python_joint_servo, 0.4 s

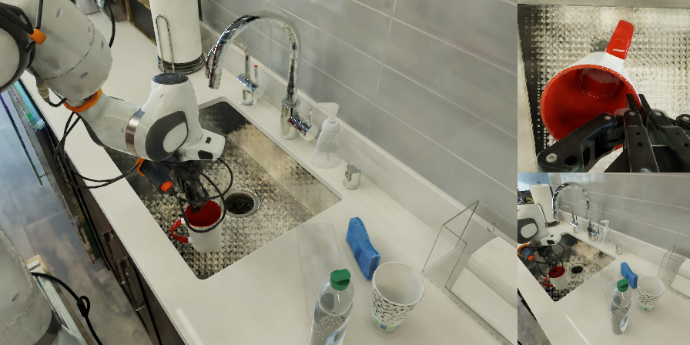R joints 4 3 10 -149 -10 151 28, 420 97 1, 0 -8 -100, 5 100 -8, 6. Camera 79 -567 798, 46 57 -68, 78 -63 0
arm.servo_j([0.069, 0.058, 0.171, -2.604, -0.180, 2.639, 0.480])
arm.gripper.move(0.006)

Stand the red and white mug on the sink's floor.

arm.servo_j([0.097, 0.179, 0.166, -2.570, -0.271, 2.719, 0.590])
arm.gripper.move(0.000)
